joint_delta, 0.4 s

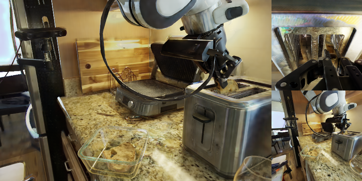R joints 15 5 -18 -127 12 163 -13, 660 -35 210, 50 0 -87, 0 100 0, 12. Camera 217 -352 345, 46 84 -30, 87 -49 -2

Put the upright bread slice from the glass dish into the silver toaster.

R507512494510502501503499
